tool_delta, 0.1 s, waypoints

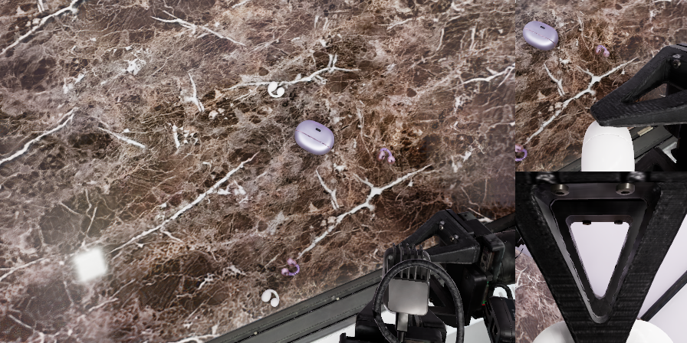R 151 517 -19, -97 -14 -18, -5 -64 76, 68. L 136 494 -40, 20 74 64, 98 -19 -8, 30. Camera 753, 0 98 19, 100 0 0

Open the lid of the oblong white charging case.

R500500500499500500495 L500502502499500500495
